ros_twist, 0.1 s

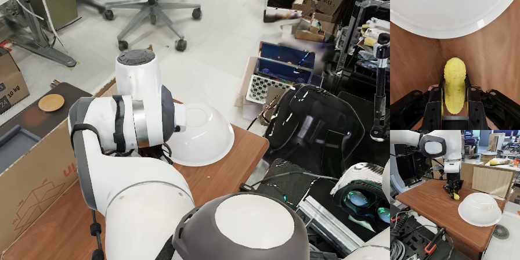R 564 -19 14, 0 -1 -100, -99 16 0, 27. Camera 151 407 790, 38 -56 -73, -83 -56 0

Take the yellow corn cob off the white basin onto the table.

twist: {linear: {x: 0.000, y: 0.000, z: 0.000}, angular: {x: 0.00, y: 0.00, z: 0.00}}
gripper: {position: 0.066}
